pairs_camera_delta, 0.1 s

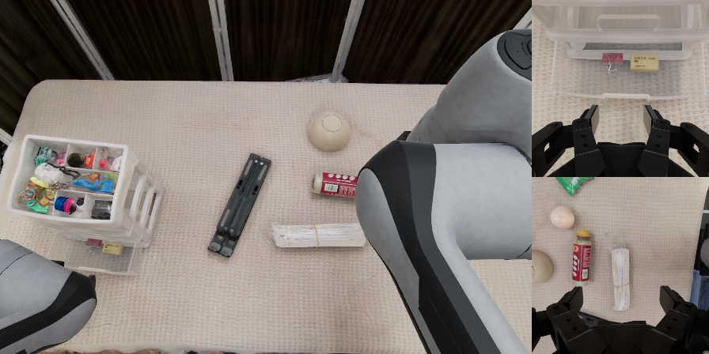R 210 32 558, 1 37 93, -1 93 -37, 85. L -405 220 743, 1 -1 100, 99 10 -1, 50. Camera 839, -1 -37 -93

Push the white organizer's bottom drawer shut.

L: position x=+3 y=+6 z=+11 rotation rx=-0.5 ry=+1.3 rz=+0.5 grip=-1
